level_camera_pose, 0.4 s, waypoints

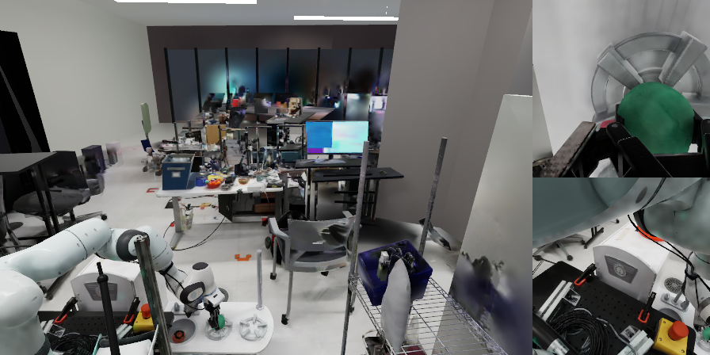R -235 1136 1046, 18 98 1, -5 0 100, 55. Camera 799, 0 34 94, 100 0 0
R441784512518598501495500600055

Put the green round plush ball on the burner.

R441783512517599500495501600015
